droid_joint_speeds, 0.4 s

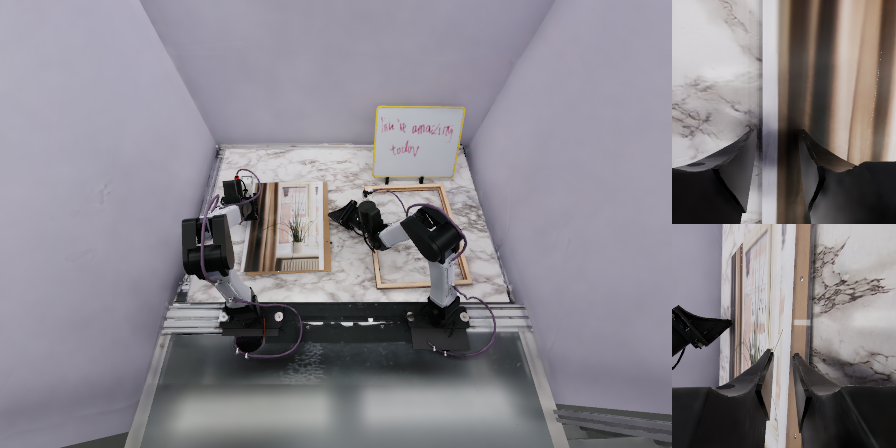R joints 38 117 47 50 -4 63, 371 38 48, 70 63 -33, 6 -52 -85, 20. L joints 9 97 50 -2 4 3, 389 361 27, 65 4 -76, 7 -100 1, 39. Camera -187 38 959, 49 -1 -87, 0 -100 1

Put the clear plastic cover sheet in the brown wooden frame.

[0.01, 0.01, -0.01, 0.02, 0.01, 0.01, 0.77, 0.00, 0.00, 0.00, 0.00, 0.00, 0.00, 0.54]
